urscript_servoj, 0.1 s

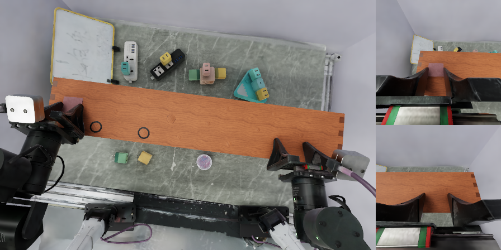R joints 30 61 83 -45 32 13, 292 -237 387, 94 -9 -34, -9 -100 0, 66. L joints -5 72 89 -39 -2 2, 369 282 388, 93 -4 -37, -5 -100 -3, 44. Camera 298 8 853, 7 -1 -100, 2 -100 1
servoj([0.5158, 1.0724, 1.4401, -0.7910, 0.5614, 0.2330]) # right
rq_move(73) # right
servoj([-0.0938, 1.2537, 1.5500, -0.6724, -0.0436, 0.0263]) # left
rq_move(133) # left

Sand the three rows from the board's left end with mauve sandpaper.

servoj([0.5169, 1.0887, 1.4248, -0.8911, 0.5510, 0.2316]) # right
rq_move(71) # right
servoj([0.0302, 1.2753, 1.5060, -0.7609, 0.0646, 0.1010]) # left
rq_move(176) # left
